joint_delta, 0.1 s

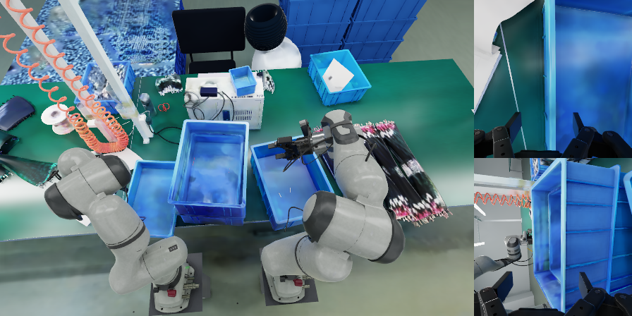R joints 12 -13 -40 -141 52 97 -42, 414 -223 419, 13 90 -42, -6 -42 -91, 88. L joints 23 27 16 -123 -26 133 66, 414 540 126, -3 -30 -95, -13 -94 30, 72. Camera -121 -45 1347, 49 -2 -87, -8 -100 -1

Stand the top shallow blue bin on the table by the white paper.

L452404533440573524433516
